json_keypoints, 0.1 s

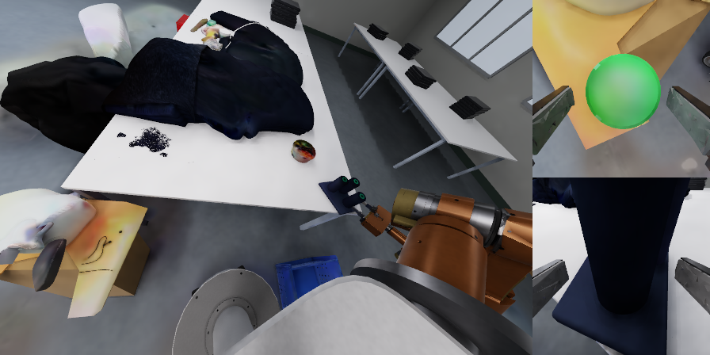R 287 -768 82, 94 17 -29, 18 -98 0, 76. L 562 696 -4, 24 -35 -90, -82 -57 0, 68. Base. Head -29 64. Camera 331 -22 703, 35 -42 -84, -40 -88 27
{"right": {"points": [173.9, -789.2, 116.8, 278.1, -721.2, 82.1, 295.7, -815.5, 82.3]}, "left": {"points": [532.7, 738.2, 104.4, 525.6, 670.9, -4.1, 598.0, 721.6, -4.3]}, "base": [0.0, 0.0, 0.000], "head": [-0.506, 1.116]}

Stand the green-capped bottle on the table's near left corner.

{"right": {"points": [142.9, -795.2, 132.8, 247.1, -726.9, 98.1, 264.7, -821.6, 98.3]}, "left": {"points": [536.1, 733.2, 93.7, 531.7, 667.5, -14.8, 598.9, 714.6, -15.0]}}
